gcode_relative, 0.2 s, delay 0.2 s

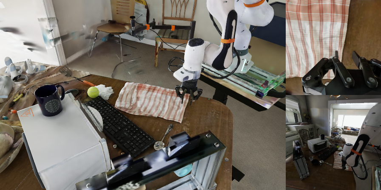R 413 12 47, 0 0 -100, -56 83 0, 42. Camera 1186 575 791, -51 -61 -60, -77 63 1

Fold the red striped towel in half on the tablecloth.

G91 G1 X1.7 Y-0.2 Z-2.5 A0.0 B0.0 C0.0 S42.0
